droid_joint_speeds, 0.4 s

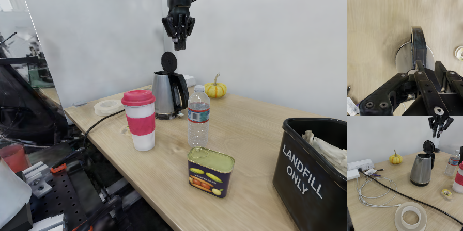R joints 8 5 -4 -115 2 120 -90, 572 46 285, 0 0 -100, -100 -4 0, 24. Camera 133 -412 336, 59 68 -45, 74 -67 -3

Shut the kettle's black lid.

[0.10, 0.05, 0.10, -0.06, 0.01, 0.12, 0.10, 0.73]
